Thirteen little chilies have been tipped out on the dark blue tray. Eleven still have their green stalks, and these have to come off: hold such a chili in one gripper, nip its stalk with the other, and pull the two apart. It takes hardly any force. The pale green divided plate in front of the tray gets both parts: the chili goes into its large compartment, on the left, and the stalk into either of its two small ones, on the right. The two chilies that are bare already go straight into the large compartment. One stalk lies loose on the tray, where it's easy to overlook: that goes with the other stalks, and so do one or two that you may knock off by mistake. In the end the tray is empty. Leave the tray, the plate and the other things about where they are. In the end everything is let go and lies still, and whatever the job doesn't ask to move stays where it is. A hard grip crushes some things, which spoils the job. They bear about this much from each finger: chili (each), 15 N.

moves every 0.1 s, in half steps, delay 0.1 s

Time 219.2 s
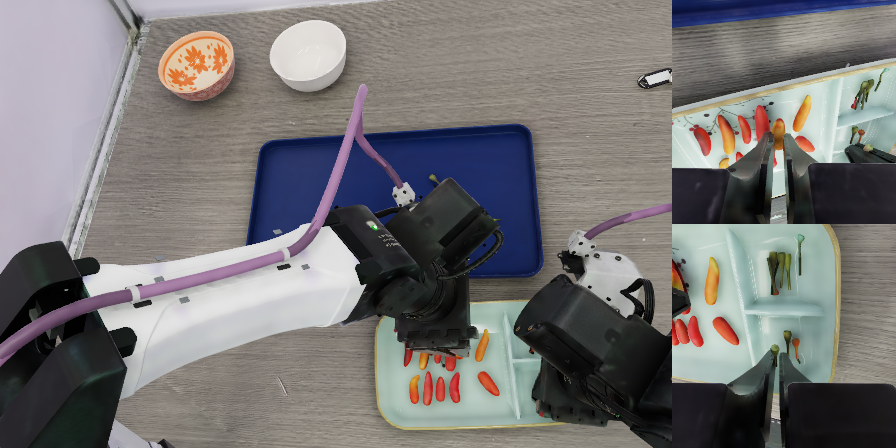C560 R517673290477589539596528491004 L496673303527595514596474492009

hold
hold
R496496502
R496496502
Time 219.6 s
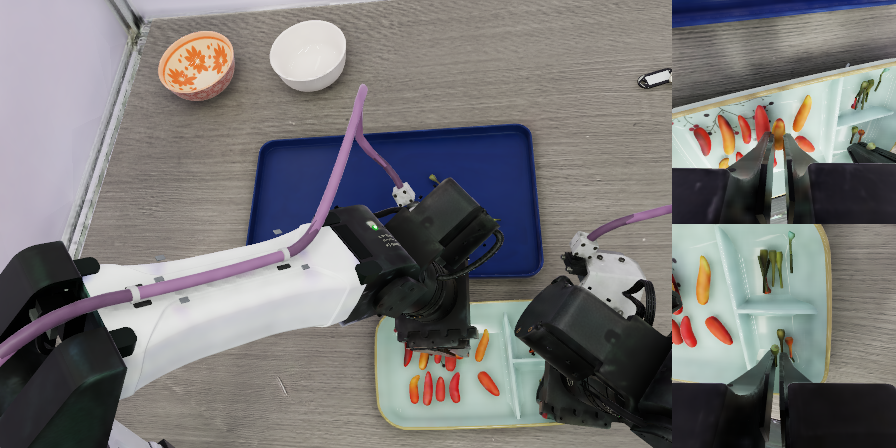C560 R517673290478590538596527491004 L496673303527595514596474492009

R496496502
R496496502
R496496502
R496496502
R496496502
R496496502
R496496502
R496496502
R496496502
R496498502
R496498502
R496498500500500502514 L500500500500500500508
R496498500500500502509 L500500500500500500508
R498498500500500502507 L500500500500500500507
hold
R498474504 L500476504
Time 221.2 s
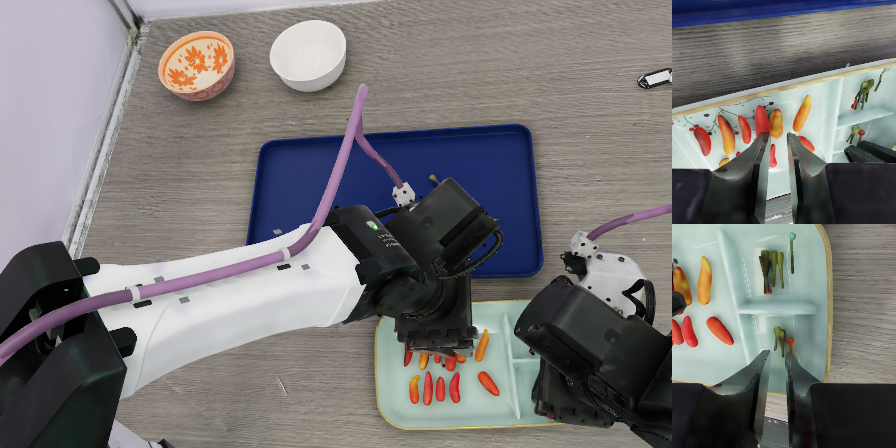C560 R517673290478590538596527491012 L496673303527595514596474492016

R499452506 L501452506
R503424528495496511500 L505430530499488506500
R512408543490492517500 L511416551499474510500
R526432558486488519500 L511436571497464514514
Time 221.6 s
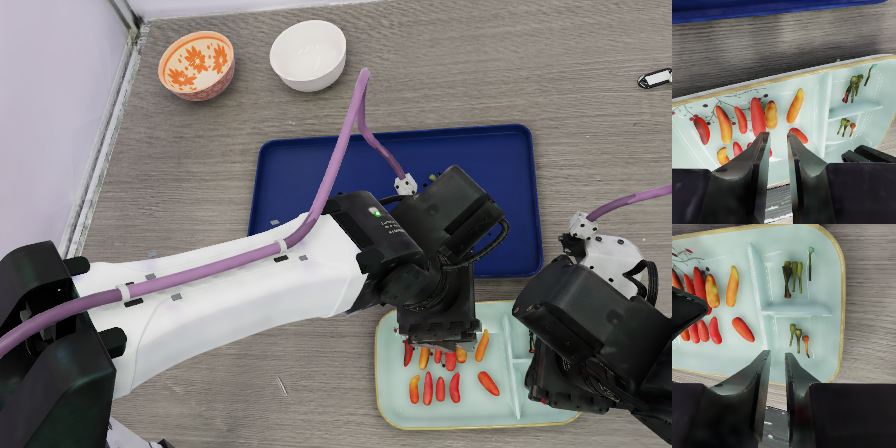C560 R516663296474588540594533488012 L499664306527595514596474494016

R526458558482482518500 L496476581494458523513
R518486542481476514500 L481512568491462527510
R510496543479474516515 L479520568491462527500
R507494550482474518515 L485508572494462525500
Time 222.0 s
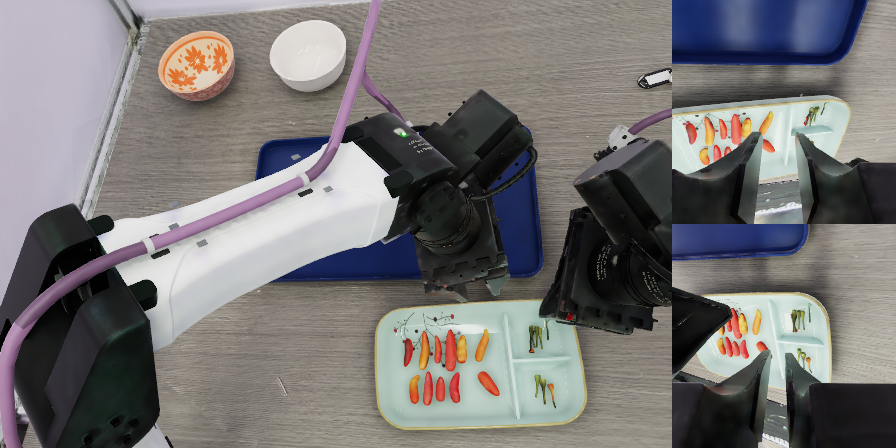C560 R520657309467587535591540487016 L502662317517597515598482511029

R505488550484476520512 L493498575498464520500
R506484558486476521500 L494500579500462520500
R503484556486476523500 L489506575498462522500
R503486550486476523500 L487508570496464522500
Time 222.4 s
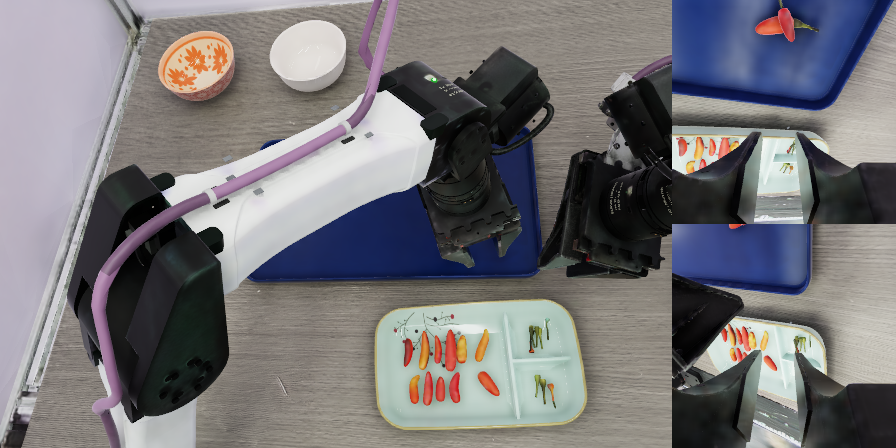C560 R523654321458586529587547488027 L505662329508598516596488527029

R505488552484478524500 L485516570496462524500
R503486548484478524500 L480522564496462524500
R502486544484480524500 L480526560496464524500
R500492522488482519500 L474520541496472520500
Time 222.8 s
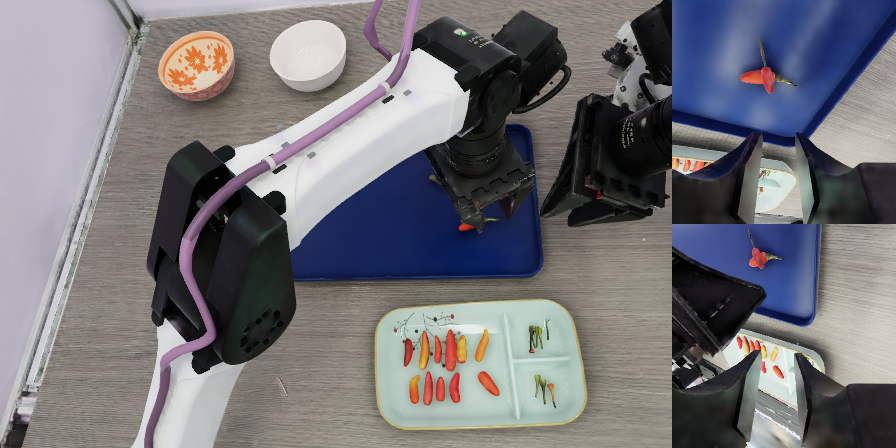C560 R525652335449583523583554490027 L508665340500599516591494541029

R497498510488482519500 L470510521498482516500
R494500505488484517500 L466500505497488514500
R495502513488486517500 L472494503501492510500
R499504512489488515500 L478492506503494508500
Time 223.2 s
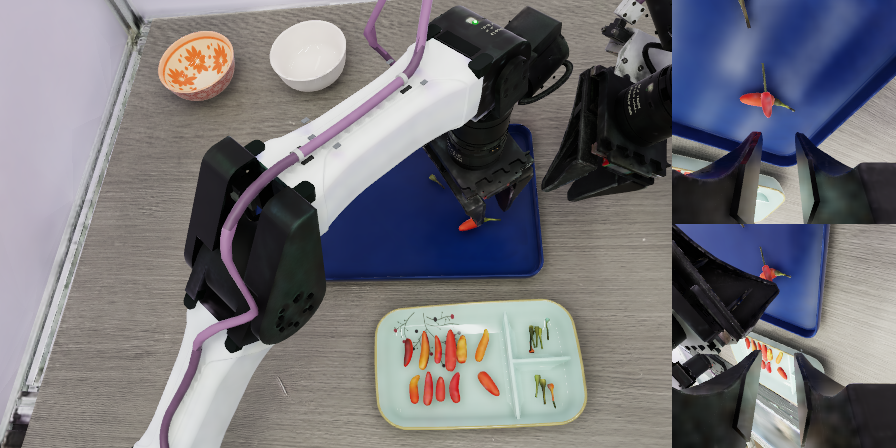C560 R525651340444580519581559491027 L506668342494599513589499547029

R499504506489488515500 L481494508503494508500
R496502500491488513500 L483494508503496506500
R496500500491488513500 L487494507
R496500500493490513500 L493496507
